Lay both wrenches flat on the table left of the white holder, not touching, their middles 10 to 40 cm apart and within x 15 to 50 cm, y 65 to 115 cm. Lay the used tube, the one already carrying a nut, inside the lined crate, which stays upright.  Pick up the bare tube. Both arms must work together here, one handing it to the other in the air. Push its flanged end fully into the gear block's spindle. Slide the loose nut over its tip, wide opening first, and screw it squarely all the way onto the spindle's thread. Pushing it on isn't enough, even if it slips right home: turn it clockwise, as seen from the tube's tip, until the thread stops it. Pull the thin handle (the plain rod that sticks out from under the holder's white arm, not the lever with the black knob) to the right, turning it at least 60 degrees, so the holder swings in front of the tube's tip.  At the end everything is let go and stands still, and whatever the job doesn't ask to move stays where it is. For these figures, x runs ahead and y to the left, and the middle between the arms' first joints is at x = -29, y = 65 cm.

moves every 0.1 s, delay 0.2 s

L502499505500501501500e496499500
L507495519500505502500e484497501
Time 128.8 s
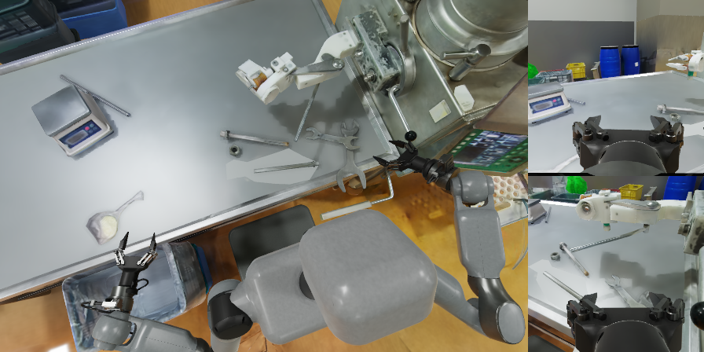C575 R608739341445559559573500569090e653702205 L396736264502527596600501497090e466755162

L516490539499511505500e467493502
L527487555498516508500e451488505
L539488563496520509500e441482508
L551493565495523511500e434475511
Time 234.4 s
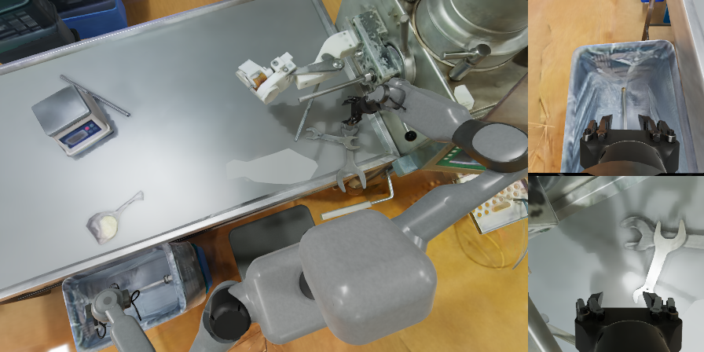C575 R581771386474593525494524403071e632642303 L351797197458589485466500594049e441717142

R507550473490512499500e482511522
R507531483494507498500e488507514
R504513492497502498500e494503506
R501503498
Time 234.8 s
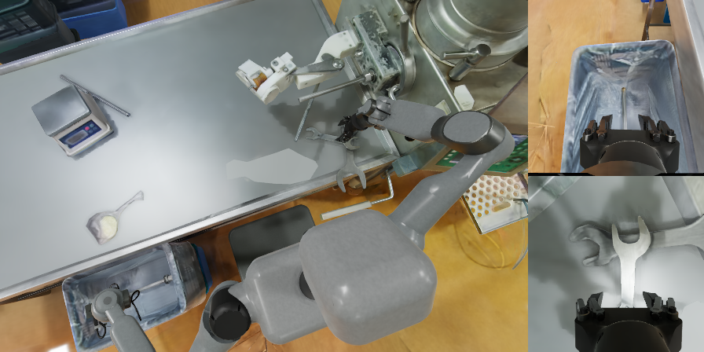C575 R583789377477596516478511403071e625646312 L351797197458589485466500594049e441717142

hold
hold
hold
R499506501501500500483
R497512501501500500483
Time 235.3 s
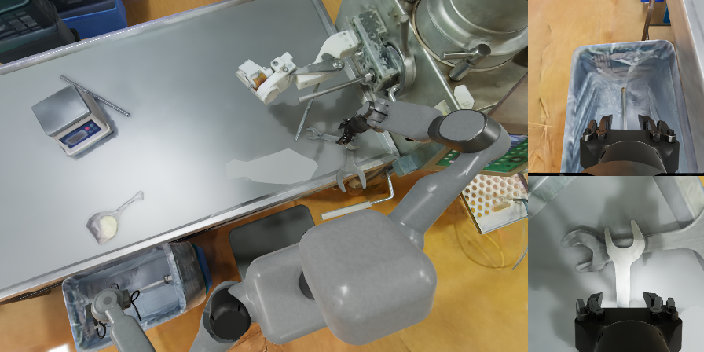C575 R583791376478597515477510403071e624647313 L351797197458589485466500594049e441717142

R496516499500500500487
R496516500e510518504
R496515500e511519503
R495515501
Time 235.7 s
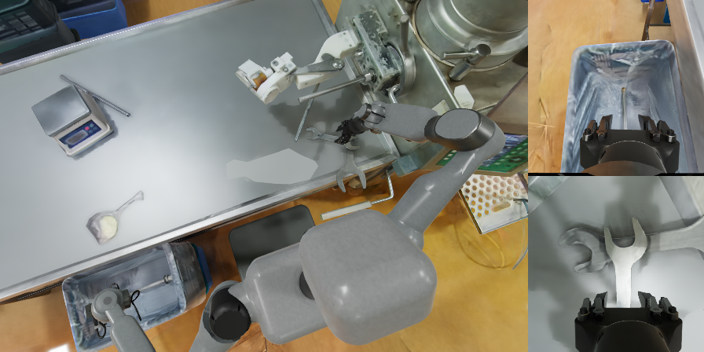C575 R582796377479597516478511403055e624649315 L351797197458589485466500594049e441717142

R497516501
R497516502
R498510501
R499504500500500500460
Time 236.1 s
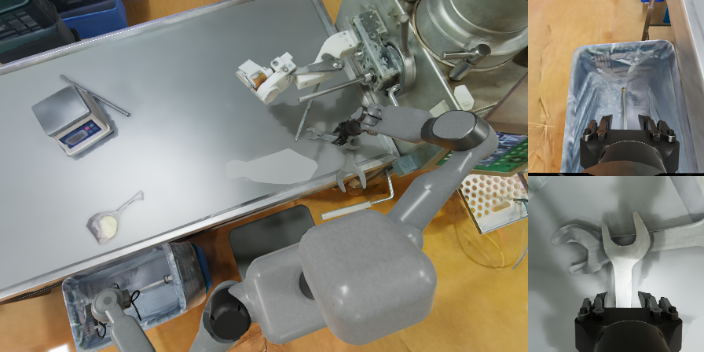C575 R581801377479596516477511403055e625655317 L351797197458589485466500594049e441717142

R499501500500501500460
R500501499500501500460
R500501499500500500472
R500501499500500500472
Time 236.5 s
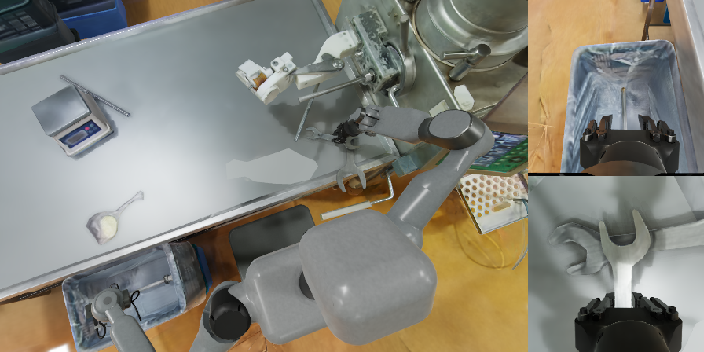C575 R581803378479596516477511403029e625656318 L351797197458589485466500594049e441717142

R500500499500500500472
R500486499
R500472499
R498455504e516480478
R498446506e519479473
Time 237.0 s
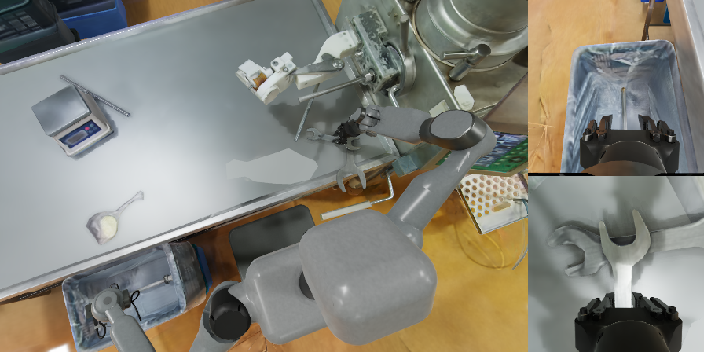C575 R581799376479597515477510403029e626653316 L351797197458589485466500594049e441717142

R496464506
R497484506
R500498501
hold
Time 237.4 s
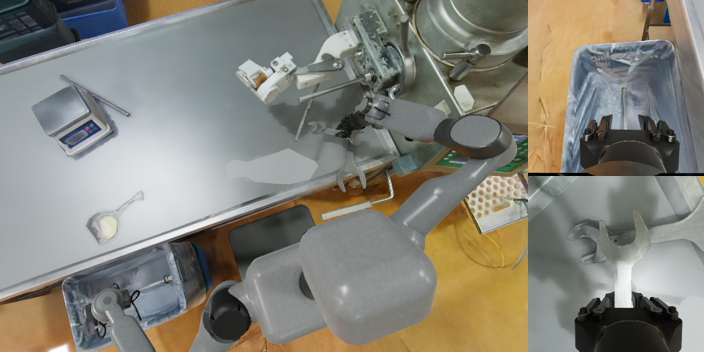C575 R581786377479597516477511403029e630648310 L351797197458589485466500594049e441717142

R499498501
R499498501
R499499501
R500499501
hold
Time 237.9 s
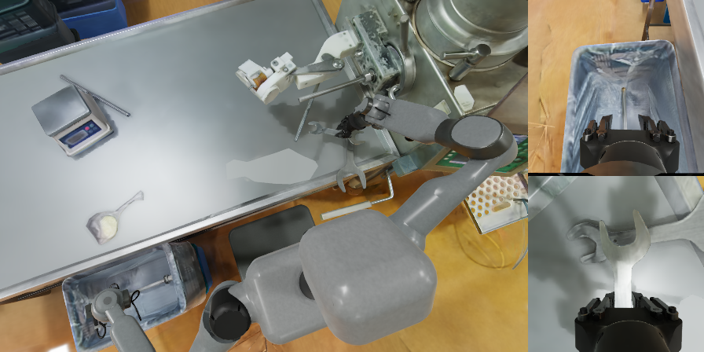C575 R581786377479596516477511403029e628646310 L351797197458589485466500594049e441717142

R484495494500493500490e493494502
R445485472501475499490e474479507
R406476435500454498490e449461509
R398476395496440495490e429450507
R427485371493438490490e420451501
R466495376492446488490e427460495
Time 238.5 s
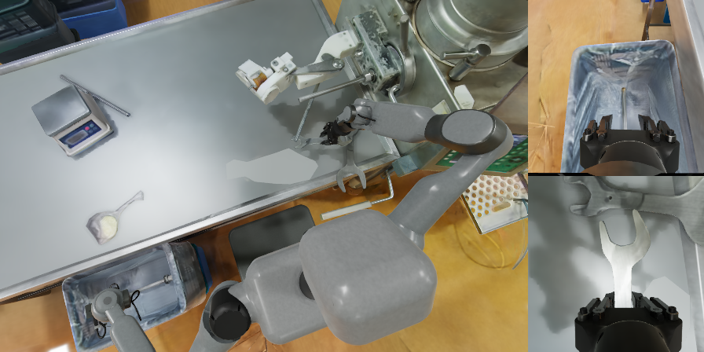C575 R551779354475597502531510405029e615637311 L351797197458589485466500594049e441717142

R493499414494464491490e449475494
R502500464497485495490e476489496
R502500493500497498490
hold
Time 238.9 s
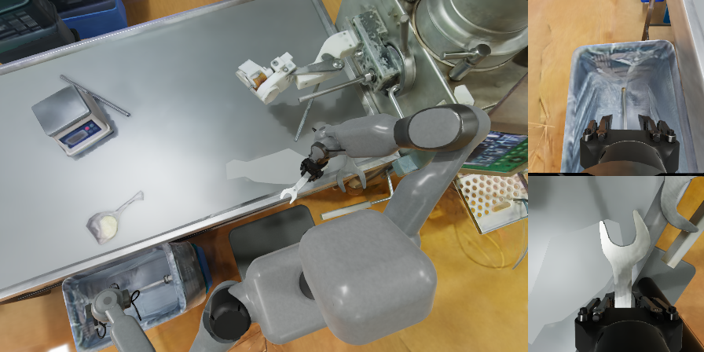C575 R543777318490598484575497434029e595625310 L351797197458589485466500594049e441717142

hold
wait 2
R494502505e497503504
R478506520503503502490e492511512
R455512539506508504490e486522523
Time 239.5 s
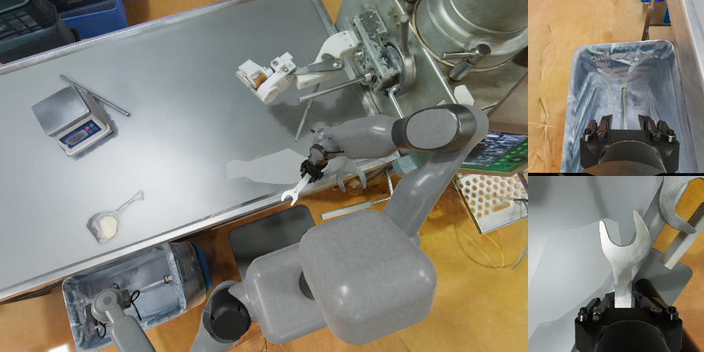C575 R542777319491598485575497434029e593626312 L351797197458589485466500594049e441717142

R433516551507511506490e480534532
R416518555507514508490e476545537
R408519553505518509490e475554538
R408520545501521510490e476561536
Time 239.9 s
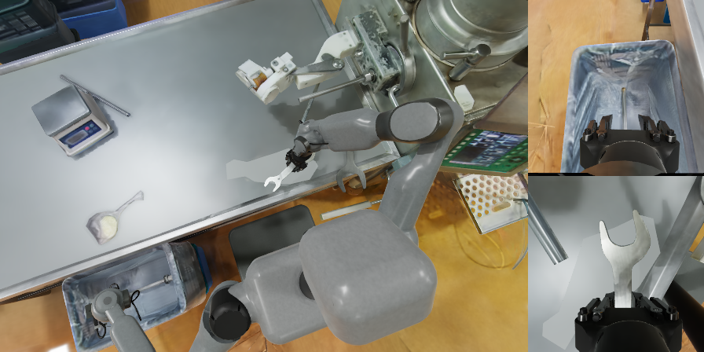C575 R523781335483599496565508425029e588635319 L351797197458589485466500594049e441717142

R415520538498523510490e478564530
R429520530496523508490e481563524
R445519521494521506490e485557517
R462517513493518505490e489545511
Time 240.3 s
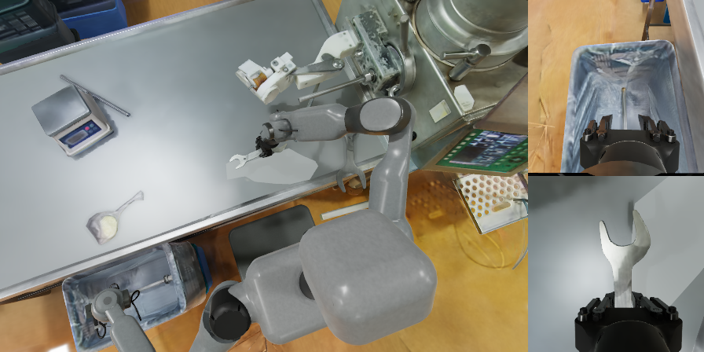C575 R489788354472596505538516409029e579656331 L351797197458589485466500594049e441717142

R478512507495511503490e494528506
R491506503498504501490e497513502
R496501501
hold
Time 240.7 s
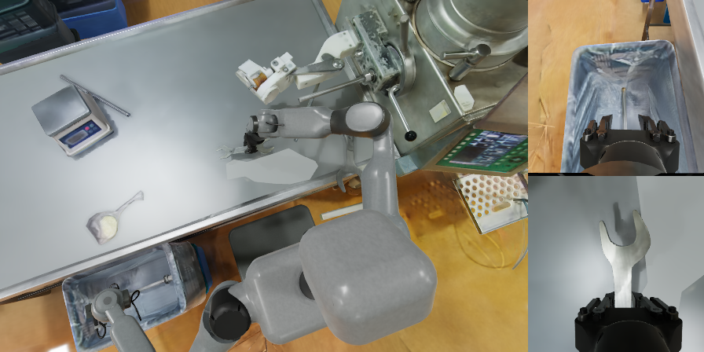C575 R477794359468595504517510402029e575672336 L351797197458589485466500594049e441717142

hold
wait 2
R500504500
R500507500
R500509500
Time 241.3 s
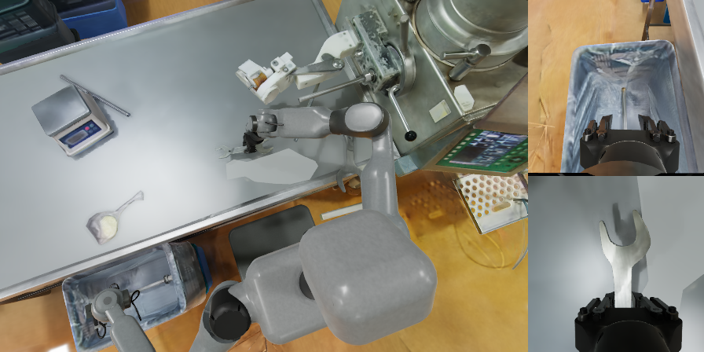C575 R476794359468595504517510402029e575673336 L351797197458589485466500594049e441717142

R501509500e492496499
R501508500e491494498
R502506501
R500505502
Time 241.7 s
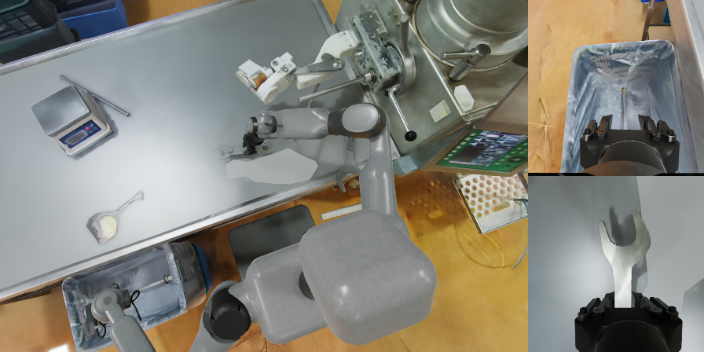C575 R476797359468595504517510402029e573673336 L351797197458589485466500594049e441717142

R501506501
R501506500
R501506501e495497499
R500505501e494496499
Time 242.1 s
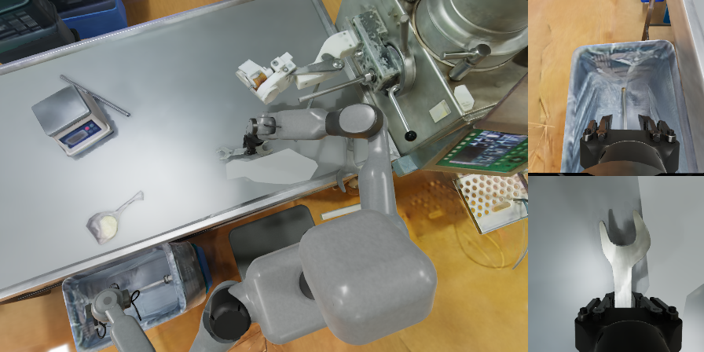C575 R476799359468595504517510402029e572673336 L351797197458589485466500594049e441717142

R501505501
R500504501
R501505501
R501504501
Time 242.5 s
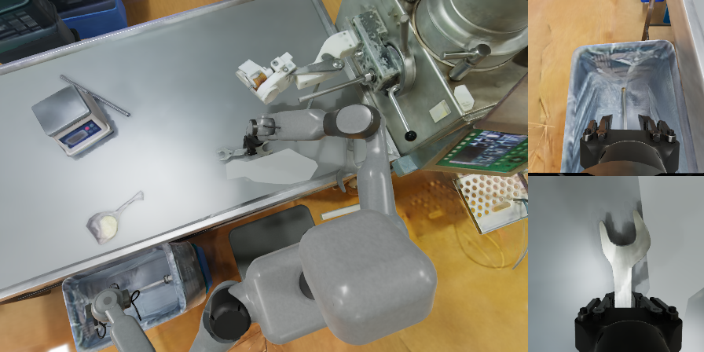C575 R476801359468595504517510402029e570673336 L351797197458589485466500594049e441717142

R501504501
R501505500
R501505500
R501503500500500500525
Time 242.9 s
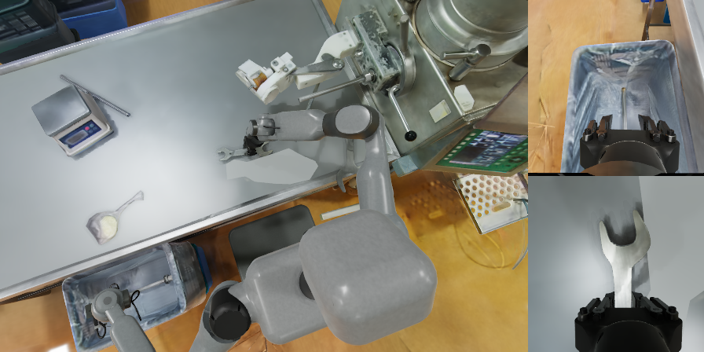C575 R476802359468595504517510402029e570674336 L351797197458589485466500594049e441717142

R501501501501500500525
R501501501501501500523
R502502499500500500508
R502502498
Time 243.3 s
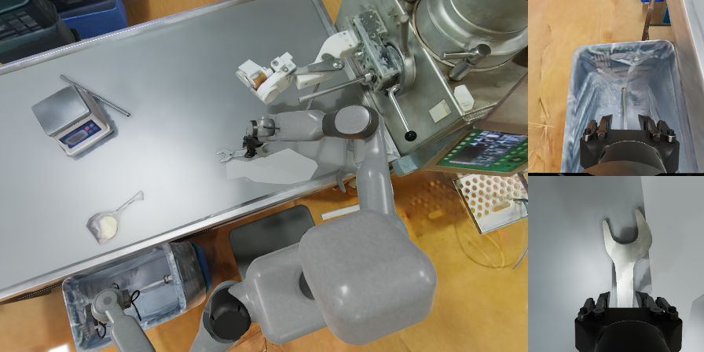C575 R475803360468594506517511402052e570675336 L351797197458589485466500594049e441717142

R503502500
R502502500
R502502500
R502502500
R502502500
R502502500
R502502500
R502502500
R502502500
R502502500
R502502500
R502488499
R502474498
R502460490
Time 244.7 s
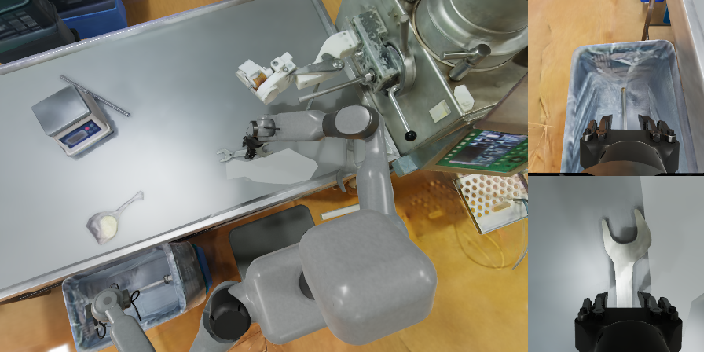C575 R476802359468595505517511402053e571672335 L351797197458589485466500594049e441717142

R503454483
R506453476
R507452474e514454486
R507452473e510450482
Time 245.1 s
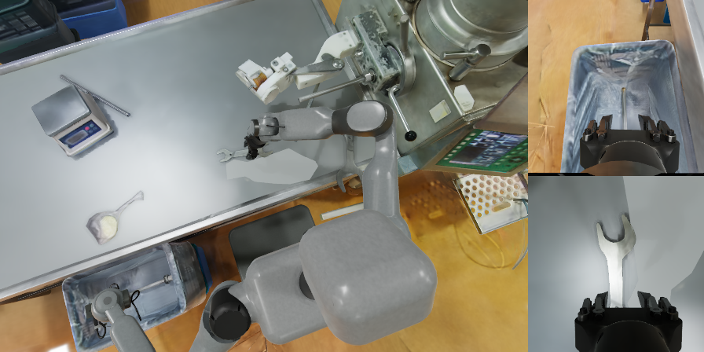C575 R479787352469595505517510402053e576662333 L351797197458589485466500594049e441717142

R509452475
R505470485
R500487496e502487494
R499498501e497494497
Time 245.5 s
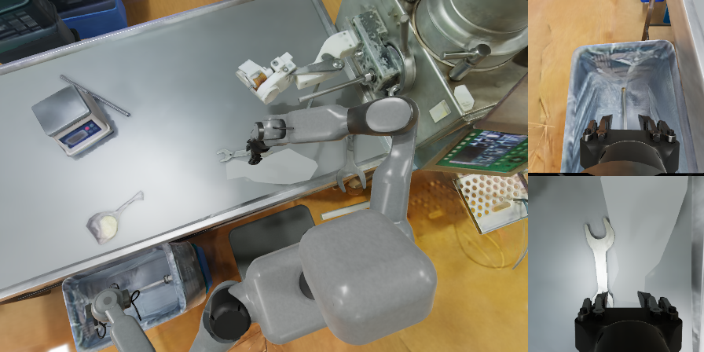C575 R482771342468595505517511402053e581649329 L351797197458589485466500594049e441717142

hold
R498498500
R498498500
R498498500
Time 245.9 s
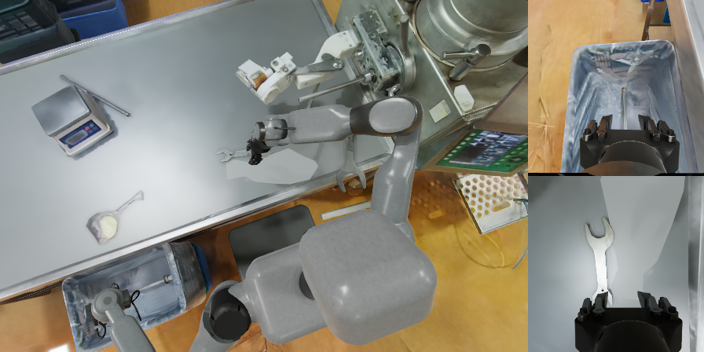C575 R482771343468595505517511402053e581647327 L351797197458589485466500594049e441717142

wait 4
R502498502500502501500e503499499
R508493507500506503500e513494497
R519486514500512505500e526489492
R529479521500518507500e540485487
R538473524501523509500e550484482
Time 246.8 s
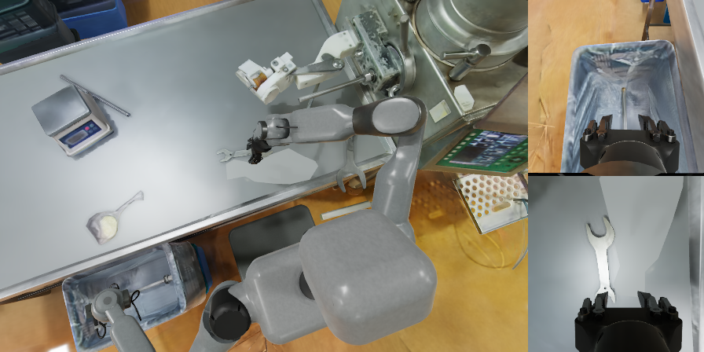C575 R483769344465593507511511401053e585645326 L351797197458589485466500594049e441717142

R546471524500528510500e558485477
R552472518498531511500e563489472
R556475511497533511500e565495468
R557480501495533510500e564501466
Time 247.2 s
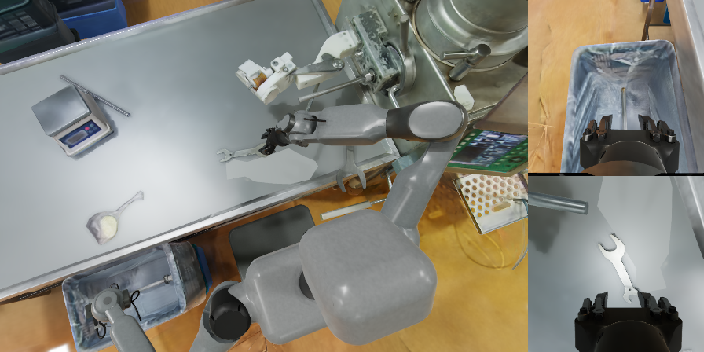C575 R498759353458588520475510404053e603639319 L351797197458589485466500594049e441717142

R554486490493531509500e559507466
R549493482491528508500e554513467
R542499474490525506500e546516471
R532502472491520505500e537517476
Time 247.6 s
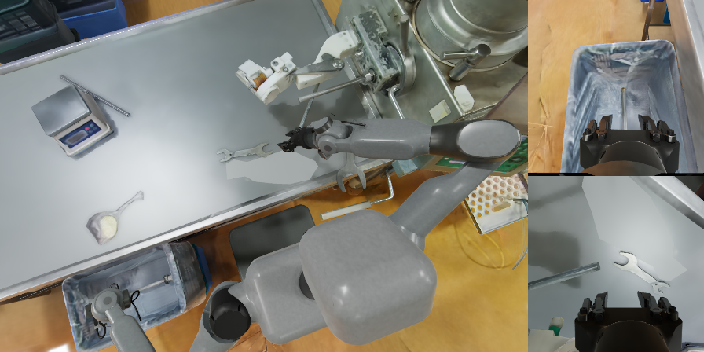C575 R519752354459585533434497425053e626640307 L351797197458589485466500594049e441717142

R521503474493513503500e527515482
R513502482495508502500e517511489
R505500492498503501500e508505495
R501500498
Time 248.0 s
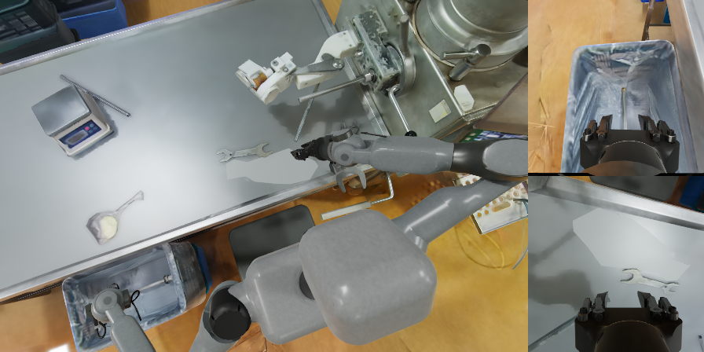C575 R532753344464587533417486446053e639645298 L351797197458589485466500594049e441717142

hold
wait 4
R507506505501502499500e503505500
R526521519504508497500e507513501
R553540531507516494500e513524502
